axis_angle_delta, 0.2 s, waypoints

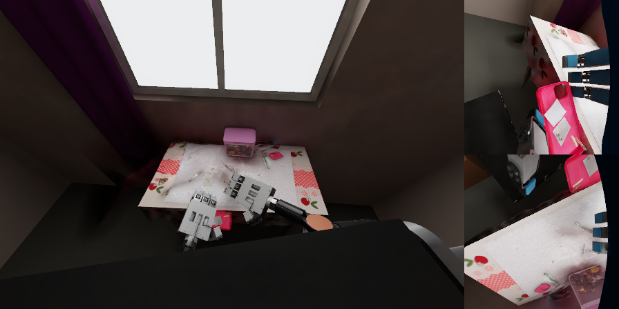R 389 -125 56, 10 -42 -90, -97 -26 1, 141, tips -103 -34 149, -165 -202 126, -133 -217 126, -104 -235 124. L 375 80 15, 17 35 -92, 97 13 23, 63, tips -101 51 143, -116 141 143, -85 152 141, -46 146 129. Base. Head -8 49. Camera 128 -9 706, 65 -9 -75, -13 -99 0

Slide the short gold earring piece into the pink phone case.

right position: 0.9 0.0 0.1; rotation: 0.81 0.24 0.54 0.1; thumb: 0.1 0.0 0.0; index: 0.0 0.0 0.0
left position: 0.0 0.0 0.0; rotation: 0.03 -0.86 -0.51 0.1; gripper: 6.0; thumb: 0.0 0.0 0.0; index: 0.0 0.0 0.0; middle: 0.0 0.1 0.0; ring: 0.0 0.0 0.0
base: 0.0 0.0 0.0
